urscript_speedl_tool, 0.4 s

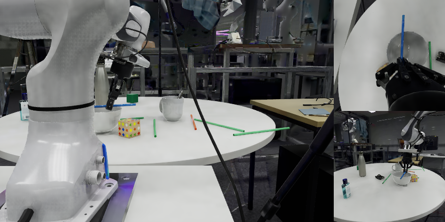R -200 168 951, -33 94 -8, -25 -1 97, 8. Camera 262, 0 19 98, 100 0 0

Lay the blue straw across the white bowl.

speedl(in_tool([-0.001, 0.000, 0.001, 0.00, 0.00, 0.00]), a=5)
rq_move(232)
